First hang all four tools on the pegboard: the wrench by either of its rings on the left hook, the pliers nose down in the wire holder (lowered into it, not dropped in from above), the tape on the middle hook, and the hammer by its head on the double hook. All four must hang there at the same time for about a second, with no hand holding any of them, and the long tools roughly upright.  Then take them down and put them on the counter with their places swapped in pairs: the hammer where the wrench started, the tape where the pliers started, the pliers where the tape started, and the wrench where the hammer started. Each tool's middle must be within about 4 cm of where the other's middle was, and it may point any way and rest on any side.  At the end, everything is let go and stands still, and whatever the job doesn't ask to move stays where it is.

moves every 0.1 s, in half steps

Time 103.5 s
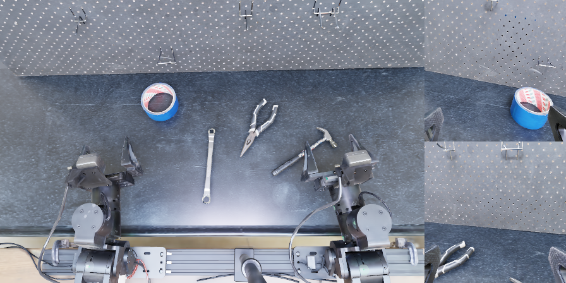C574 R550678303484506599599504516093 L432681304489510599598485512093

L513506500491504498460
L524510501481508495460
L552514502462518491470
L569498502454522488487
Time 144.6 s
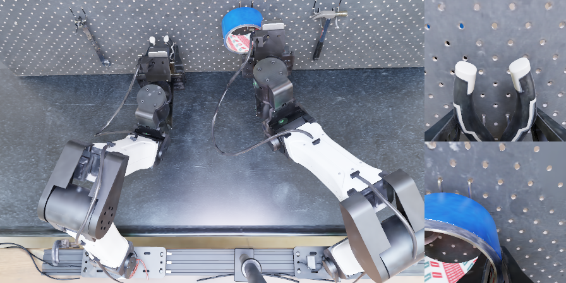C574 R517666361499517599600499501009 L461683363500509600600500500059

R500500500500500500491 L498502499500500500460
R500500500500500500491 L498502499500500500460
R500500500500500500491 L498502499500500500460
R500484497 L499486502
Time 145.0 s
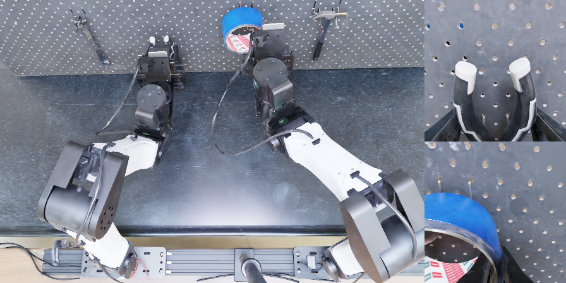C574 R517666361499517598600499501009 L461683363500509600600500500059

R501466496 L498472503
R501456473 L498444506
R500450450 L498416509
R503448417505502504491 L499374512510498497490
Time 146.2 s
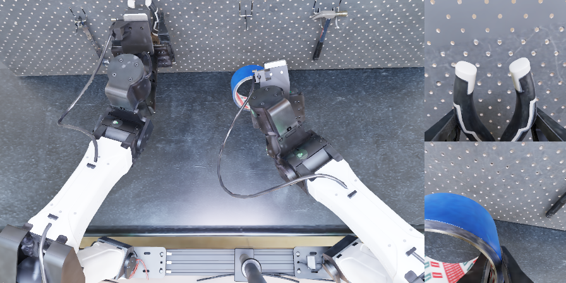C574 R522675331502560580599487507009 L460645357500508600600499500059

R501566456417514527491 L508520433496500505490
R497582458411524528491 L507548455481504525490
R495590454408530525491 L505560466470508543490
R492580458416536524491 L506564469463518565490
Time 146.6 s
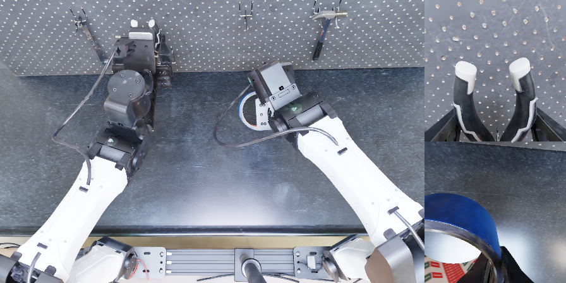C574 R526689323506593536600494500009 L459653349500522598599511497059

R489570464426538521491 L511566473457526580490
R487552475441534518491 L513562477455538586490
R489540482452530514491 L517548485457550586490
R487542490472520511491 L518554489455560582490
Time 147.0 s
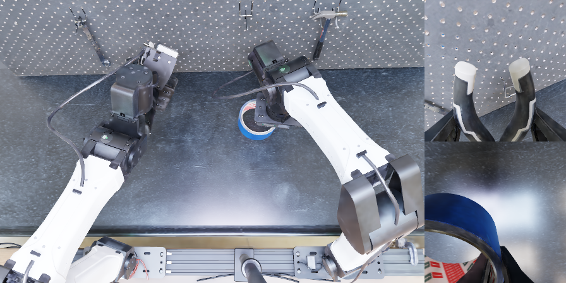C574 R525699320504600503599496485009 L459666342502553585584545471059

R488552496487514508491 L517572491449564580490
R491554496492508504491 L513580490447570576490
R498558489492506501491 L513578492447574570490
R505556481490504497491 L512578491446582562490
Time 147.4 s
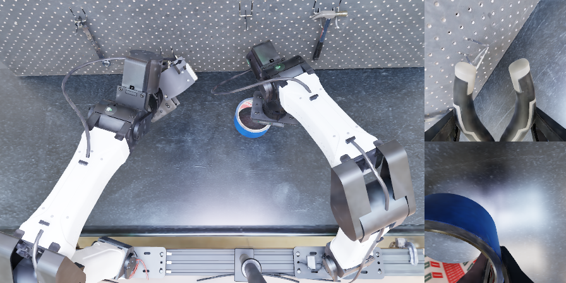C574 R523705323501600503598500482009 L460680338501580560548552429059

R507550478490504497491 L512582491444586553490
R507536478491504498491 L511586488442590544490
R507526478491504498491 L512590487438592536490
R507520478491504498491 L513584490442588524490
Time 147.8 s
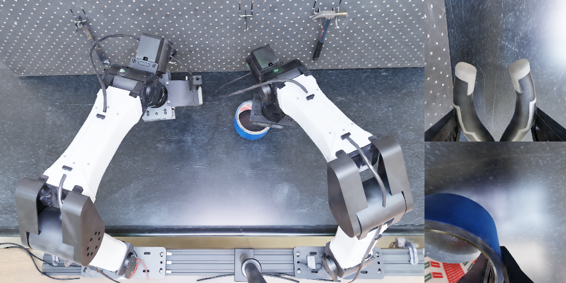C574 R523708323501600502598500482009 L460694333499597526503526403059

R507518478492504497491 L513578492448584513490
R507518478492504497491 L512562497458570506490
R507518478492504497491 L512552501465560503490
R505514484494502498491 L511556506479540501490
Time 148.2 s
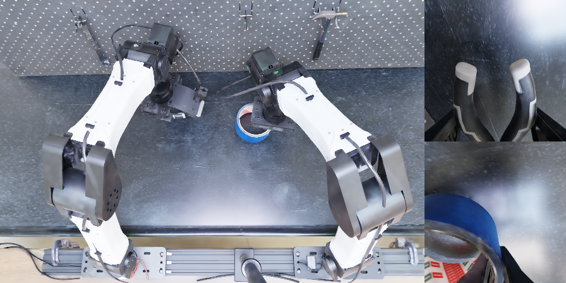C574 R524710321502600500598498481009 L461704333499600503471502404059

R503508490 L510568510488526499490
R501504496 L507568508493514500490
L504568498490508500490
L500566487487506500490
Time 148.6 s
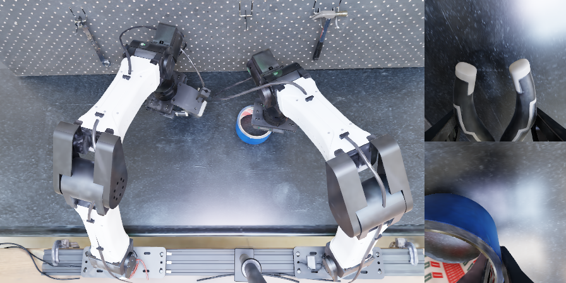C574 R524710320502600499598498481009 L463710337500600504466504406059

L497566480486506502490
L497554478487506500490
L497542478487504500490
L497534478489504502490
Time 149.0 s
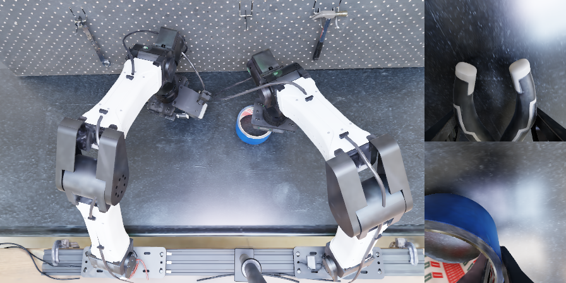C574 R524710320502600499598498481009 L463713337500600503465503406059

L497532480489504502490
L496532479489504502490
L497532480489504502490
L498528483489502502490
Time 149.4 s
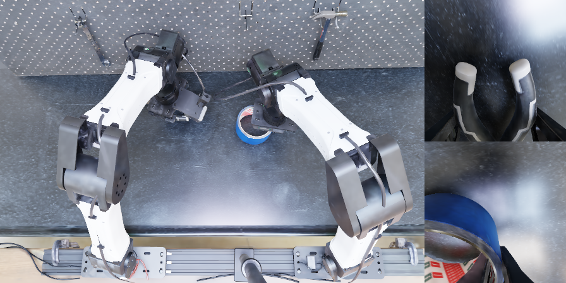C574 R524710320502600499598498481009 L463715335500600501464500407059

L498518489494502501490
L499508494
hold
hold
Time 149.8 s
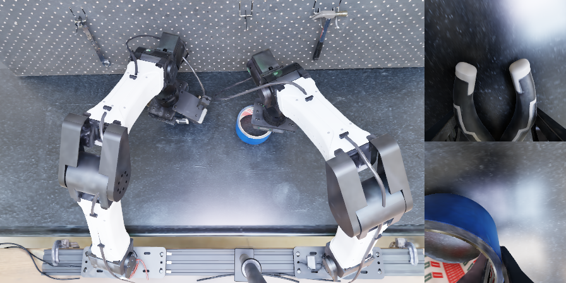C574 R524710320502600499598498481009 L462717334499600499463498407059

R500500500500500500540 L501500498500500500526
R500498500500500500540 L501500498500500500525
R500498500500500500536 L500498497500500500521
R500496500500500500512 L501496498
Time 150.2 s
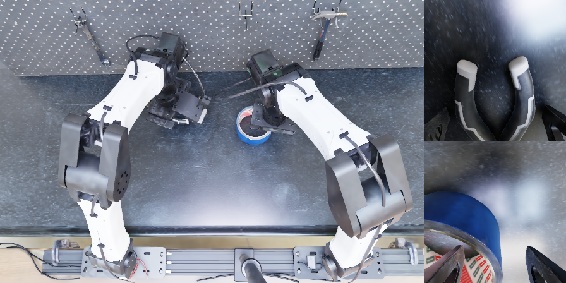C574 R524710320502600499598498481056 L462717334499600499463499407083

R500480500500500500505 L501480498
R499464502 L501464498
R498436509 L499446502
R497414518506500502500 L499428512507498498500
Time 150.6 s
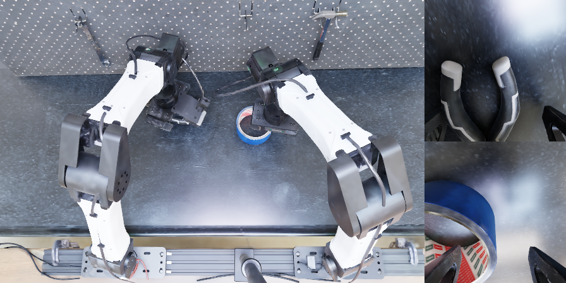C574 R525706318503600494598496481059 L462715332498600494463494407084

R501418526516500505500 L495424524520484490500
R504428531527498508500 L487422528531470486500
R523432540547492511500 L469422524543446480500
R535428549566488515500 L456430514548428474500
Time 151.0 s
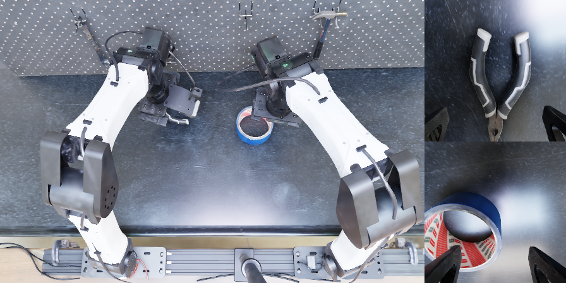C574 R525697324497599511598505481059 L458707336505599512478513403084

R557426551580484511500 L444434510548414464500
R570430551589482502500 L443434509547410458500
R576434553592484492500 L443436512548410451500
R579438548592488485500 L445438513547410445500
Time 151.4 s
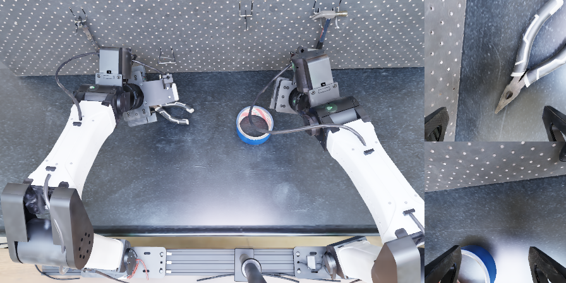C574 R533685337486577562598521495059 L447699340511588546525543413084

R578442547591494476500 L446442512544418438500
R578446542587500471500 L450444512544426436500
R574456539578506467500 L451444515546430430500
R572462535571512466500 L450444520549434426500
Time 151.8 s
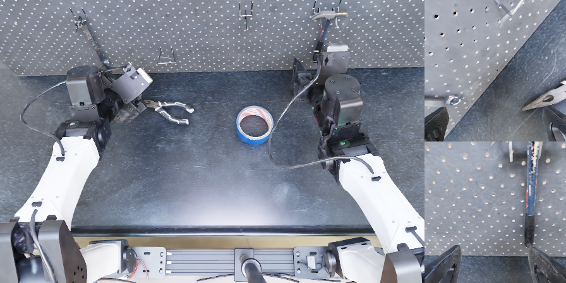C574 R543673348491531595599514505059 L437690345511565576567551447084

R555480530556514470500 L446444522552438419500
R546504525541516473500 L446448522553442414500
R535512529520514480500 L447452523551454413500
R532510534508512486500 L448460526548466414500
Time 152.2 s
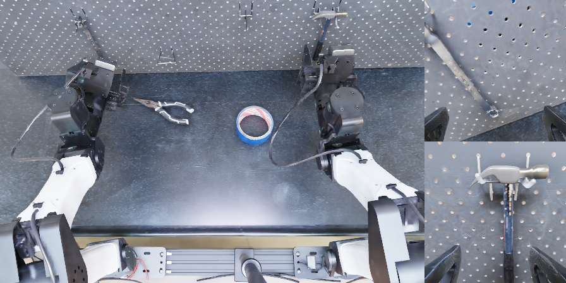C574 R548673354498509600600503502059 L426678351504526596593534487084

R525496547504508491500 L457484527537476422500
R518474562509506494500 L466500525528484431500
R514466558511504496500 L479502531518490451500
R509472544510504497500 L483504539508494463500
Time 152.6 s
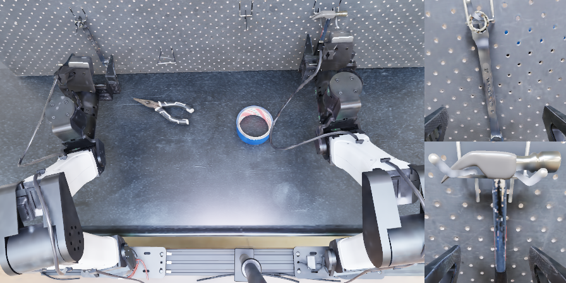C574 R550674362500509600600501500059 L421678355501510600600507498084

R508474526508502496500 L489496554504496478500
R508474516508502496500 L489474570510496487500
R507472510510502497500 L493466565510496493500
R507472508507502498500 L496472555509496494500
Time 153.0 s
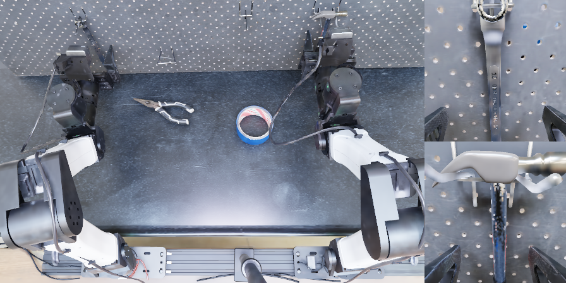C574 R551674364501509600600501499059 L419680363501509600600501499084

R507474508507502498500 L498476536506496495500
R507472508507502498500 L501478526505496496500
R506478505507502498500 L504478518505498496500
R503484502 L504478518505498496500
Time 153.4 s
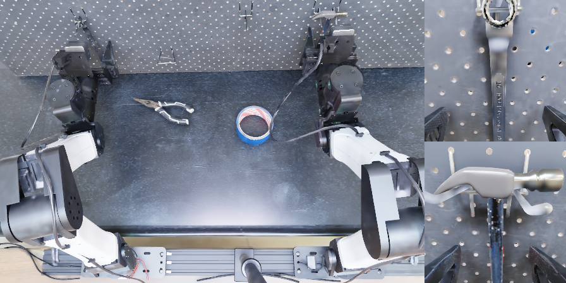C574 R551672365501507600600500499059 L419680365501509600600500499084

R503488500 L504478518505498496500
R502490501 L504478518505498496500
R500490500 L503484512
R500492500 L501492506
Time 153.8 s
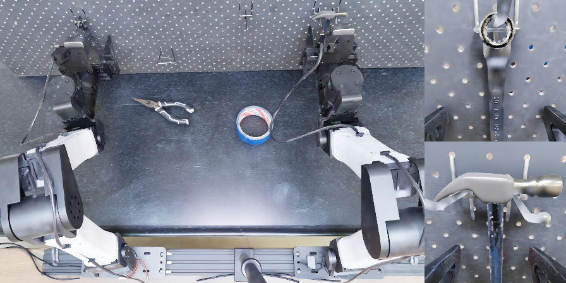C574 R551672365501506600600499499059 L419677367500507600600499500084

R500494500
R500496500
hold
hold
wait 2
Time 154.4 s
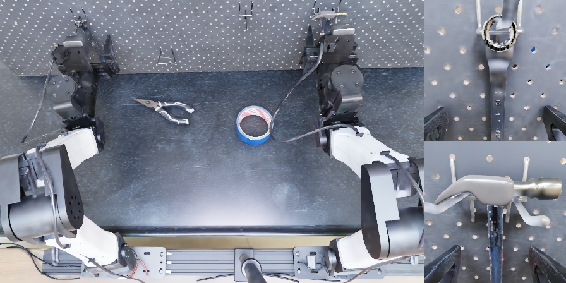C574 R551671365501506600600499499059 L419677367500507600600499500084

R501498498500500500460
R501498498500500500460
R500498500500500500462
R500498500500500500480
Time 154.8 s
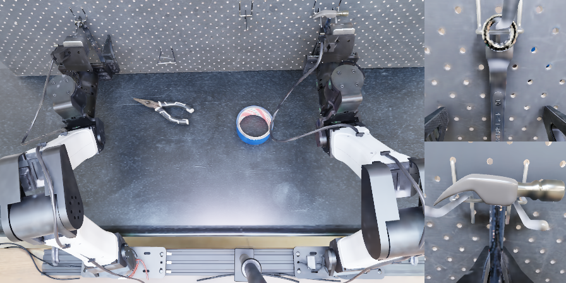C574 R551671365501505600600499499009 L419677367500507600600499500084

R501500498499500502491
R501502498499500502491
R501500498499500502491
R498482499
